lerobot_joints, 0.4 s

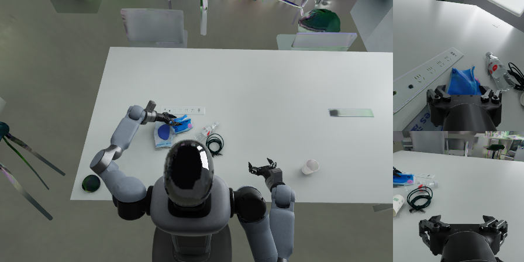R joints -116 71 70 134 25 -30 -29, 303 -351 132, 79 17 -58, 22 -97 2, 103. L joints 17 -54 16 -61 -35 31 56, 599 104 35, 21 -77 -60, -80 -49 34, 85. Camera -178 -23 1343, 47 1 -88, 2 -100 0
{"right_j1.pos": -116.5, "right_j2.pos": 71.3, "right_j3.pos": 70.4, "right_j4.pos": 134.4, "right_j5.pos": 25.2, "right_j6.pos": -29.5, "right_j7.pos": -29.2, "right_grip.pos": 100, "left_j1.pos": 16.6, "left_j2.pos": -54.1, "left_j3.pos": 16.5, "left_j4.pos": -60.8, "left_j5.pos": -34.9, "left_j6.pos": 31.4, "left_j7.pos": 55.6, "left_grip.pos": 82}

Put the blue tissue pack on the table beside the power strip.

{"right_j1.pos": -116.5, "right_j2.pos": 71.3, "right_j3.pos": 70.4, "right_j4.pos": 134.4, "right_j5.pos": 25.2, "right_j6.pos": -29.5, "right_j7.pos": -29.2, "right_grip.pos": 100, "left_j1.pos": 16.3, "left_j2.pos": -53.6, "left_j3.pos": 17.9, "left_j4.pos": -61.1, "left_j5.pos": -36.3, "left_j6.pos": 31.3, "left_j7.pos": 54.6, "left_grip.pos": 70}
